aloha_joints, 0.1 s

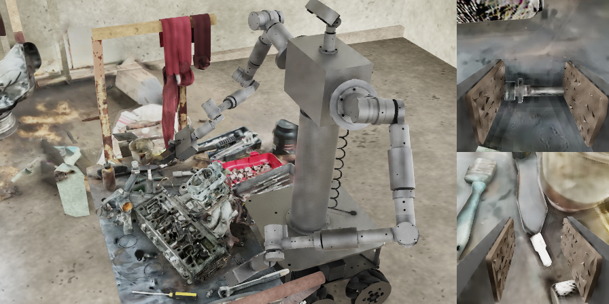R joints 105 -91 -111 -98 -20 69 57, 501 -314 54, 76 -23 -62, -23 -97 8, 35. L joints 79 65 -65 -87 -81 48 59, 443 371 17, 19 -59 -79, -95 -31 0, 42. Camera 869 1469 1317, -29 -77 -56, -94 35 0
[1.386, 1.141, -1.132, -1.512, -1.412, 0.846, 1.024, 0.54, 1.827, -1.592, -1.939, -1.703, -0.355, 1.201, 0.987, 0.44]

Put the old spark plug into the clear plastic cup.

[1.386, 1.141, -1.132, -1.512, -1.412, 0.846, 1.024, 0.00, 1.822, -1.595, -1.934, -1.699, -0.358, 1.193, 0.987, 0.43]
